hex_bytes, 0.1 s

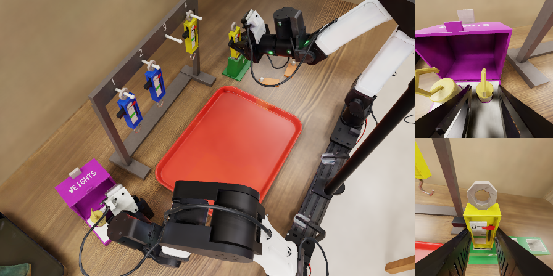R 91 651 735, -78 36 51, 50 -14 86, 36. L -233 758 252, -64 44 63, 71 2 70, 43. Camera 794, 0 86 51, 100 0 0

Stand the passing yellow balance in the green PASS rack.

7DF800805800800800B9680582174F7FB7EB7FD89C
